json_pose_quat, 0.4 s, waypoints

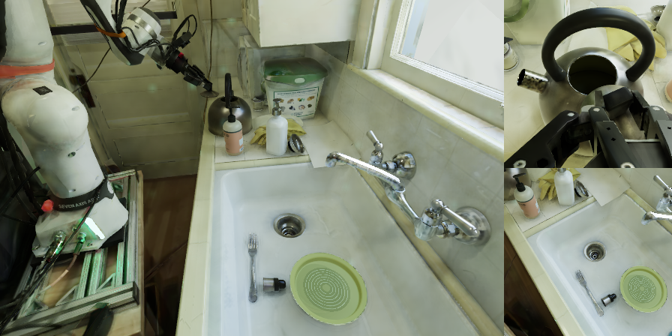R 409 403 197, 70 -26 -66, -35 -94 0, 31. Camera 245 -604 509, 25 77 -58, 94 -34 -5
{"arm": {"position": [0.409, 0.403, 0.197], "rotation": [0.073, 0.897, -0.165, 0.404], "gripper": 0.031}}

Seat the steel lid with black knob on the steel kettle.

{"arm": {"position": [0.416, 0.416, 0.199], "rotation": [0.057, 0.899, -0.152, 0.407], "gripper": 0.000}}
